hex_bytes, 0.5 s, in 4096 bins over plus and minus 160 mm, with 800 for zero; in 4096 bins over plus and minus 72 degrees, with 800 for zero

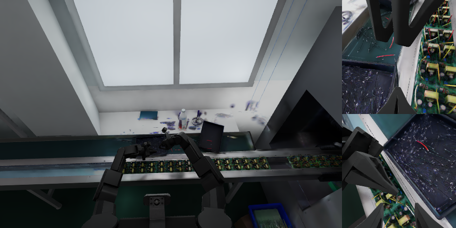R -80 1002 665, -75 66 6, 45 44 78, 35. L -128 1049 650, 84 47 26, 27 6 -96, 0. Camera 1141, -1 72 70, 100 2 0

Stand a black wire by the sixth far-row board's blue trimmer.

79B7E58E5800800800A917EE7FF7FD800800800FFF
